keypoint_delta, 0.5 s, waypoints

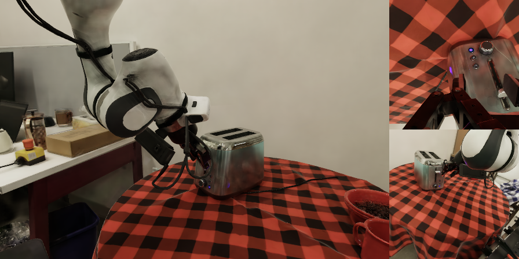R 17 247 608, 35 82 45, -59 -18 79, 51. Camera 390, 0 24 97, 100 -1 0

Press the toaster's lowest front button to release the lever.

R490488485518509467473499523
